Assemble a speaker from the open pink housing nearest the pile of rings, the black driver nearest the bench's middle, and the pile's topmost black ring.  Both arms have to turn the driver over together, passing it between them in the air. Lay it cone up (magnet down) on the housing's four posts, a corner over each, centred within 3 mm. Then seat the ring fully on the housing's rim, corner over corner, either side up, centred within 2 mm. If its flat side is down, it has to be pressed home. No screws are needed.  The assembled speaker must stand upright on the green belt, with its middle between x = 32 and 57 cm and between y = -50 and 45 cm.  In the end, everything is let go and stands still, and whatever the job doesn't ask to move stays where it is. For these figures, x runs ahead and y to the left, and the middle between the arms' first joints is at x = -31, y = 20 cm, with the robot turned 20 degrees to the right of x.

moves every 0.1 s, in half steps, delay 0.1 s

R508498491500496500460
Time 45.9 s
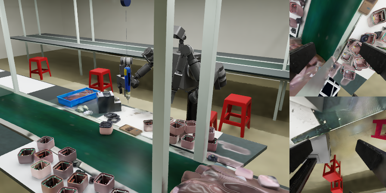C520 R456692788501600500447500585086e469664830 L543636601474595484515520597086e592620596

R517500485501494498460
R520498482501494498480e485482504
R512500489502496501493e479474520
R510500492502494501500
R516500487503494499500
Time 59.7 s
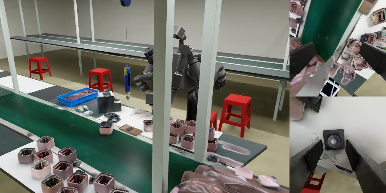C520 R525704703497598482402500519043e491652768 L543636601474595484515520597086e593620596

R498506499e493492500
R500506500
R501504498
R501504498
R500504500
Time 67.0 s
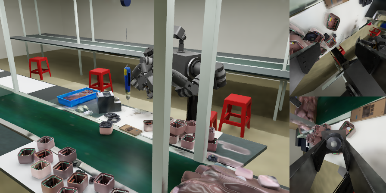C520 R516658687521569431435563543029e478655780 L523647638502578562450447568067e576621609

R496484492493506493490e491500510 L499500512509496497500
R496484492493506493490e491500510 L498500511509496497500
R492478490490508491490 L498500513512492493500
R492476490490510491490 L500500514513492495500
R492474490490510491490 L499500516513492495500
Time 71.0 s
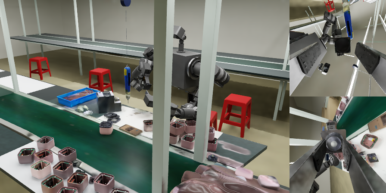C520 R509636678514536408473591531029e477660788 L515644663472483594411469468067e591667628

L497498505507498497500
L498498503508498496500
L498500503508498496500
L497500505508496496500
L498498503506498499500
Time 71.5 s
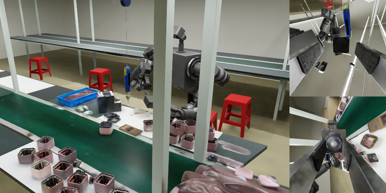C520 R509636678514536408473591531029e477660788 L515643664469477592410475463067e593669631

L498500503506498499500
L498498503507498497500
L498498503508498496500
hold
hold
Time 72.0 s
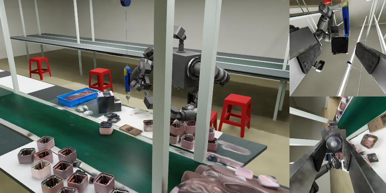C520 R509636678514536408473591531029e477660788 L514643665466473590411479460067e594672634

hold
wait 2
L497494508
L493486514
L487476527503500502500
L483470537
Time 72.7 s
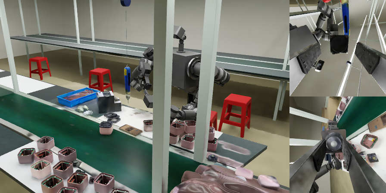C520 R509636678514536408473591531029e477660788 L513640667466471590411479460067e594672635

L489480524
L496494509e508502491
L497498505e512502486
L498498503
L499498504
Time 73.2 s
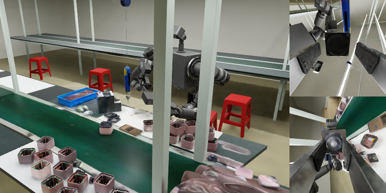C520 R509636678514536408473591531029e477660788 L510637672466471589411479460067e593673636

L499496504
L498498503
L498498503
L499498504e509502490
L499498504e511502488
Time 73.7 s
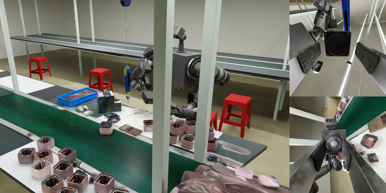C520 R509636678514536408473591531029e477660788 L510636673467470590411479460067e593673636

L498498503502498501500
hold
L499500502
L499498504
L499498504
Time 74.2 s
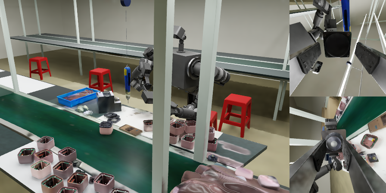C520 R509636678514536408473591531029e477660788 L510636673466470589411479459067e594673635

L498498503e503498488
Le505498486
hold
hold
hold
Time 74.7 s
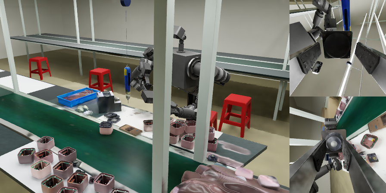C520 R509636678514536408473591531029e477660788 L509635674466470589411479459067e595673634

L500500500500500500473
L500500500500500500473
L500500500500500500488
L500500500500500500488
L500500500500500500488
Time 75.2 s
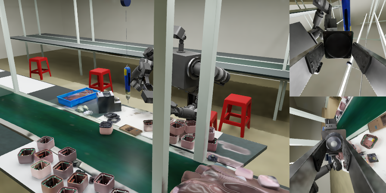C520 R509636678513536408473591531029e477660788 L510635674466470589411479459052e595673634

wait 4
R500500500500500500514
R500500500500500500513
hold
hold
hold
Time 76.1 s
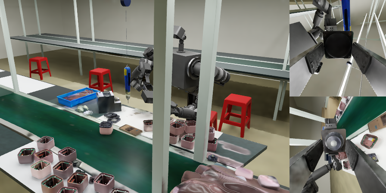C520 R509636678513536408473591531042e477660788 L510635674466470589411479459052e595673634

hold
R498496506
R495494511
R495494518503500499500
R495494525506500499500 L500502500498500499490
R494494527507498497500
R495494525507498497500 L500502500
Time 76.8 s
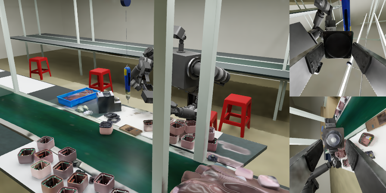C520 R508635683515538409473590533042e475658788 L510636674466470589411479459052e595673634

R500496524512498496500 L498508499492500497490
R504502527517496492500e497480479 L497516501484500494490
R504502527519496493500e501482477 L497518501483500496490
R505502521515496496500 L498512499488502497490
R504502522512496493500 L497512498489502495490
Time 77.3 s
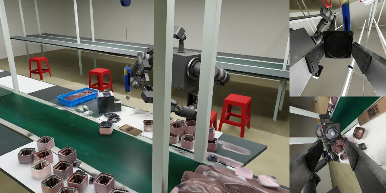C520 R509634690519549415476586545042e472653785 L509638674465479591411478461052e595671631

R504502527514498493500 L496516499484500494490
R504502527513498495500 L497518501484500494490
R504504527513496495500e501490488 L498518499484500494490
R503504524513496495500e505492486 L498514499486500495490
R503502524511498495500 L497512501488500497490
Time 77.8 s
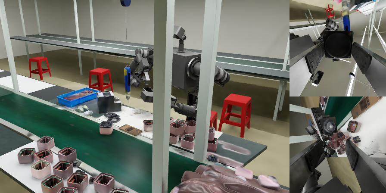C520 R510636697525558423480581555042e471649783 L508643674465493594409477465052e594669627

R502504526511498495500 L497512501488500497490
R501504527511498495500 L498512499488500497490
R501504527511498495500 L498512499489500495490
R503504528509498497500 L498512499489500495490
R503504528509500497500 L498512499488500497490
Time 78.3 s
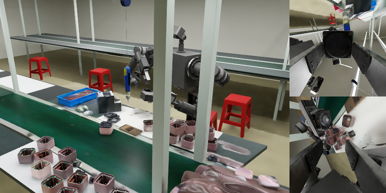C520 R511637704530565430482576562042e470647782 L508646674466504594408477468052e593666624

R499504519508500496500 L498510499492500497490
R498504518505498496500 L498508499492500497490
R498504525508498496500e503504499 L498510499489500498490
R498504528508500496500e502502497 L498512499489500498490
R498506528508500496500 L498512499491500496490
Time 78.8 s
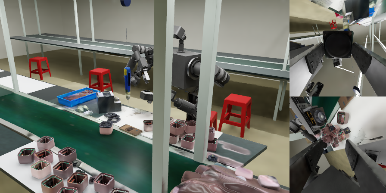C520 R510638711532568435485572568042e469646782 L507648674466513593408476470052e593664622

R497506527508500496500 L498510499491500496490
R497504527508500496500 L498510499491500496490
R497504527508500496500 L498510499491500496490
R497504522507500497500 L498508499492500497490
R495504521507500497500 L498508499492500497490
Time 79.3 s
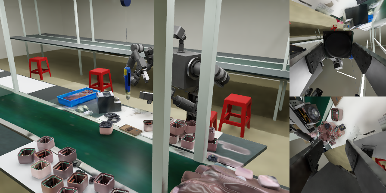C520 R510639718536572440488567573042e468646784 L507651674467522592407477472052e592662620

R492504523507500497500 L500510500491500496490
R489504524507502497500 L500510500489500498490
R489504527505502496500 L498510499489500498490
R489504527505500496500 L498510499491500496490
R490506525507500497500e501504503 L498510499491500496490
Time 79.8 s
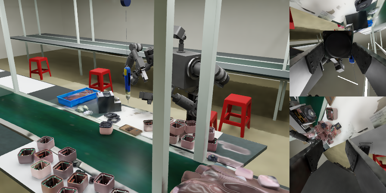C520 R507640724537574444490563577042e466646786 L507654674468531590406477474052e590660618

R490506525507502497500e503504499 L498508499491500496490
R492504523505502496500 L498508499491500496490
R488504521504502498500 L498510499492500497490
R484506520506504499500 L499510497492500497490
R484506520504504498500 L499510497489500498490
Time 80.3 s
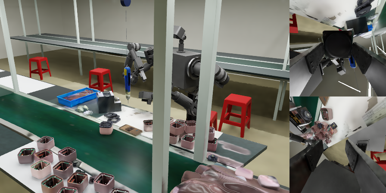C520 R504641731538576447493559580042e465647788 L506656674469538587405478476052e589657617

R485506522504502498500 L498510499489498498490
R483506522507504497500 L500508500491498496490
R483506522505504496500 L499508497491500496490
R483506522504502498500e498508511 L498510499491500496490
R487506520504502498500e499504509 L498508499491500496490
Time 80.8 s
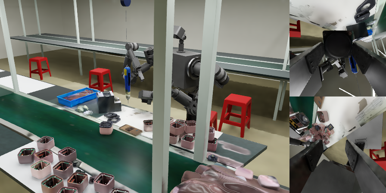C520 R500643737538577449497556583042e463647792 L506658674470547583405479477052e588655616

R484508516504504498500 L499508497491500496490
R480508515503506499500 L499508497491500499490
R480508515503506499500 L500510500491500499490
R479508517504506498500 L500510500491500496490
R477508516504506498500 L499508497491500496490
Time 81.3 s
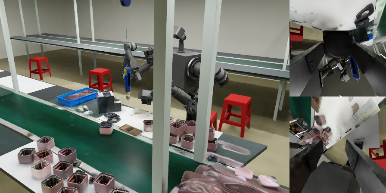C520 R495645741537578450501553584042e462649796 L506661674472555579404480479052e586653615

R478510514504506498500 L499508497491500496490
R480510515503506499500e488500535 L498508499491498496490
R483508515503504499500e487498534 L498508499492498497490
R479508513504506498500 L498508499492500497490
R476510508503508499500 L500508500491500496490
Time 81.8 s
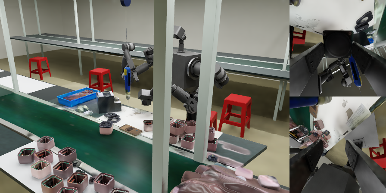C520 R489647745536579450507551586042e460650803 L506663673473562574404482480052e584650614

R476510508503506499500 L501508498489500498490
R476510508504506498500 L499508497491500499490
R476510508504508498500 L499508497491500496490
R474510509503508499500e493500529 L500508500491500496490
R474510509503506499500e493498532 L500508500489498498490
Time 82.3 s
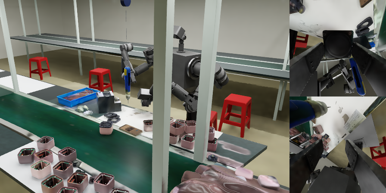C520 R483650747534580451513548587042e460651807 L506665673475569568403483482052e582648614

R478510507503506499500 L499508497492498497490
R479510503503506499500 L499508497492500497490
R476510500503508499500 L499508497491500496490
R474512499503508499500 L501508498491500496490
R475512498504508498500 L500508500489500498490
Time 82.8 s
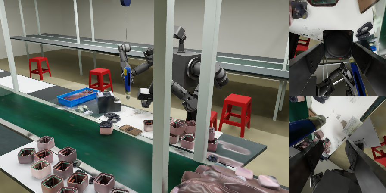C520 R476652748531581450519546587042e459651811 L506667673477575562403485483052e580645615

R475512498504508498500 L498508499489498498490
R474512499504508501500 L499508497491498496490
R474510499504508501500 L501508498491500496490
R478510500503506499500 L501506498492500497490
R480510494503506499500 L499506497492500497490
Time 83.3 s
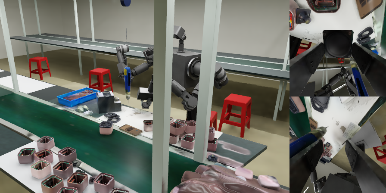C520 R470656748528583451526542587042e459651813 L506670673480581556402486484052e577643616

R479512488503508499500 L499508497491500496490
R479512488503508499500 L500506500489498498490
R479512488504508498500 L500506500489498498490
R479512488504508498500 L501508498491500496490
R479512488504508501500 L501508498491500496490
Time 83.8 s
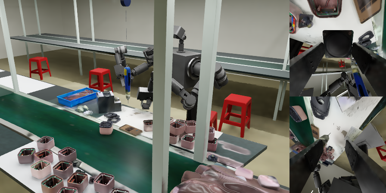C520 R464659745525584452533539586042e459651813 L506672673482586548402488485052e574640617

R477512487504508501500 L501508498489500498490
R483510489503506499500 L501506498492500497490
R486510486503506499500 L501504498492498497490
R485510483503508499500 L500506500491498499490
R486510481503508499500 L501508498491500499490
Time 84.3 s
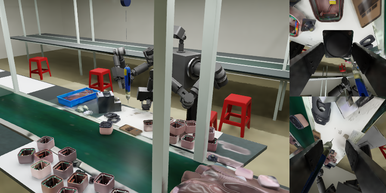C520 R459662742522586453539536585042e459651811 L507674673485590541402490486052e572638618

R485512480503508499500e506502477 L501506498491500496490
R485512480504508501500e507502476 L501506498491498496490
R485512480504506501500 L501506498491498496490
R485512480503506499500 L501506498491500496490
R488510482503506499500 L501506498491500499490e489508519
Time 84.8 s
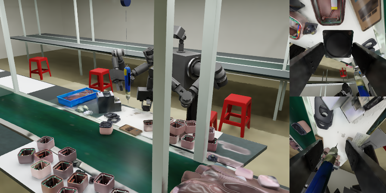C520 R455665736519587455545533583042e460651807 L507675673488593533401492486052e569636620

R490510483503506499500 L501506498491498499490e490510522
R489512481503508499500 L500506500491498496490
R488512478503508499500 L501506498491500496490
R488512478504506501500e508500474 L501506498491500499490
R487512479504508501500e509500472 L501506498491498499490
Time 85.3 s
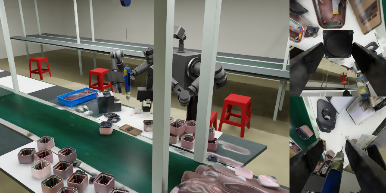C520 R451668731517588456550531581042e460650804 L507677673490596525401493487052e566636625

R490512476503508499500 L501504498491498496490
R488512478503506499500 L501504498491498496490e489504524
R489510481503506499500 L501506498491500499490e492510523
R489512481503506499500 L502506501492500497490
R489514481504506501500 L503506499491498496490
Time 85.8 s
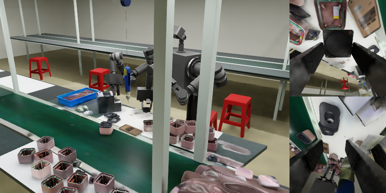C520 R448671725514589458556528578042e462649799 L508679673492598517401495486052e564635629

R489514481504508501500 L501504498489498498490
R490514479503508499500e510500475 L503504499491500499490
R490514479503506499500e511500473 L503506499492500497490
R490514479503506499500 L501504498492498497490e492506523
R489514481504508501500 L501504498491498499490e493508524
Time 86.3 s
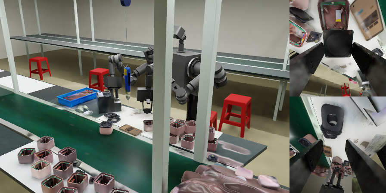C520 R445675720512591460561525575042e463648794 L509680673495599509401497486052e562634632

R488512482504508501500 L503506499492498497490
R490514483503506499500 L503506499492498497490
R490518483503506499500 L503504499489500498490
R488520485504508501500 L501504498489500498490
R488518485506508499500 L501506498492498497490
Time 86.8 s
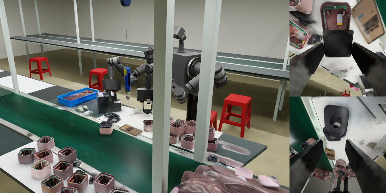C520 R442680715509592462566523571042e464647790 L510682673498600501401498486052e560635636

R490518483504508498500e510498478 L503506499492498497490e494510523
R490518483503508499500e512500479 L503506499491500499490e494512527
R490520483504508501500 L502506501489500498490
R490516486504506501500 L501504498492498497490
R490518493503506499500 L501508498
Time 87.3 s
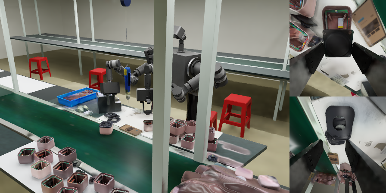C520 R439685710507594466572519567042e466646786 L510683673501600493401500485052e558635641

R488520497503508499500 L500512500497500501490
R487522498504508501500 L500514500
R488520497504506501500 L501512498496500499490e501516513
R489516498504506498500 L501510498e502516516
R491514499503506499500 L500510500
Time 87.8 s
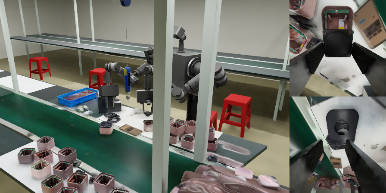C520 R436690709505595468576517563042e467645784 L510686672501599489401500485052e558637643

R493514500503504499500 L500510500
R493514500503504499500 L500508500498498499490
R492510497 L499506497
R494510498501502498500 L499506497
R494510501503504499500 L500506500
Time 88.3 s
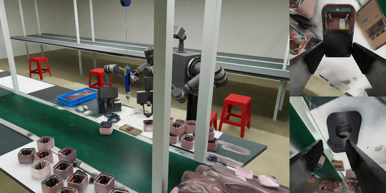C520 R434693709505595470579515560042e467644783 L511688672502599489401501484052e559638644

R496506499 L500504500
R496506499 L498504499e502510511
R496506499500502500500 L498506499e502512511
R497506501501504498500 L500506500
R497506501 L500504500
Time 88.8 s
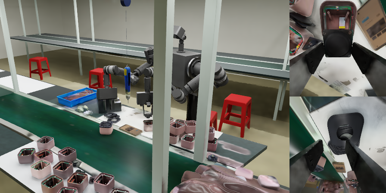C520 R433695709504596471580514558042e467643782 L511690672502599489401500484052e559640645

R497506501 L499504497
R497506501502502501500 L499504497
R497504501
R497504501 L500502500
R497504501 L498504499
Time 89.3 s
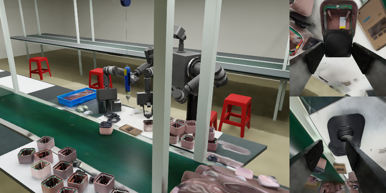C520 R432696709504596472581514557042e467643782 L511691672502599489401501484052e559641645

R497504501
R497504501501502498500 L498502499
R499504502e493492503 L500502500
R497504501e494494506 L501502498
R497504501502502501500 L499504497
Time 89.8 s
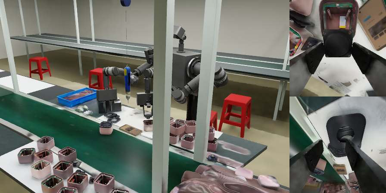C520 R432698709504596473581513557042e467642782 L511691673502599489401501485052e559641646

R497502501
R497504501 L498502499
Le502506508
Le502506508
hold
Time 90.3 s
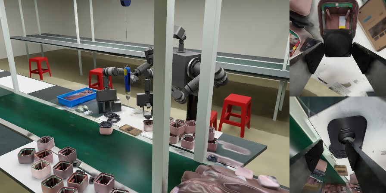C520 R431698709503596473582513556042e467642782 L510692672502599489401500484052e560642646

hold
hold
R499506497 L502500489
R498512496499498497500 L505500479
R498514496 L504500476
R499512494498498499500 L503500478
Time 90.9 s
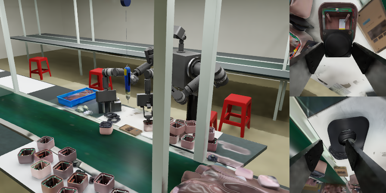C520 R430700709504596473582512556042e467641781 L511692670502599489401500484052e561643644

R501510496 L502502479
R499510497498498499500 L501502481
R499510497 L501500484
R499508497 L503500485500502500490
R499506497500498500500 L503502488
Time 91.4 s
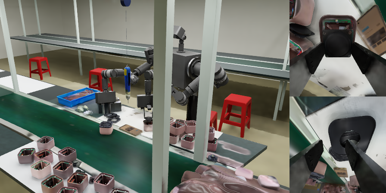C520 R430703708505596472581513558042e467641781 L511692665502599489401500485052e562644641

R499506497 L501506491
R498506499 L500508493
R500504500 L501508496
R500504500 L501508496
R500506500 L501506496
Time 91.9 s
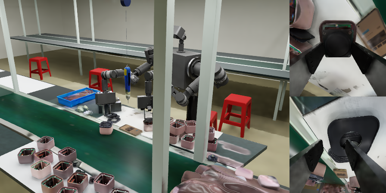C520 R430704707505596472580512558042e468641780 L512694663502599488401500485052e563644639

R501504498 L501506496
R501504498 L499506497
Re495492504 L499506497
R500504500e495492504 L499504497
R499504502 L500504500e502510508
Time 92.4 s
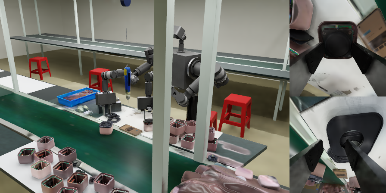C520 R430705707506596472580512559042e467641780 L512695662502599489401500485052e564645639

R500504500 L500506500e502512511
R500504500 L500506500
R500504500 L500504500
R500504500 L500504500
R500504500 L500504500
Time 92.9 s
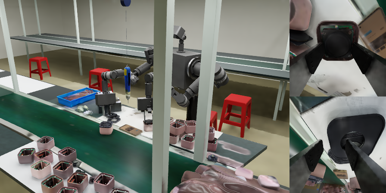C520 R430706707505596472580513558042e467641781 L512697662502599488401500485052e564647640

R500504500 L500504500
hold
R500504500 L500504500
R500504500 L500504500
R500504500 L500504500
